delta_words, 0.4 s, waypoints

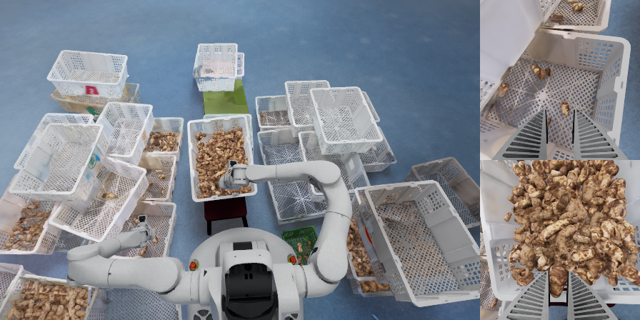R -89 1192 609, -26 91 31, 96 26 6, 28. L -532 1423 434, -24 91 34, 96 17 21, 41. Camera 1659, 0 84 54, 100 0 0

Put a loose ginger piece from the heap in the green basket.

R right 153 up 11 near 62 tipnear 2 ccw 2 tipright 4 close 28 L right 0 open 2
